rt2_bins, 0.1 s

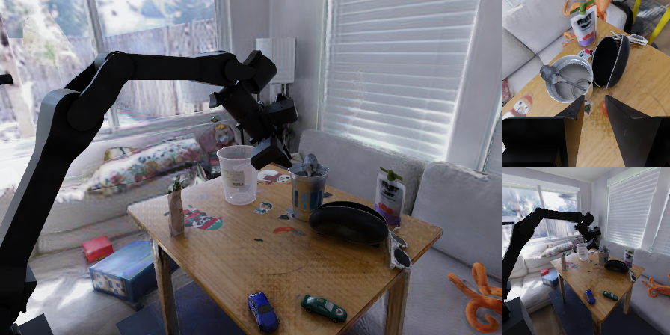R 543 -60 169, 52 -34 -79, -73 -65 -20, 25. Camera 52 -456 404, 64 67 -37, 71 -70 -3

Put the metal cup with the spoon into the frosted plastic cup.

0 129 128 127 129 128 127 191
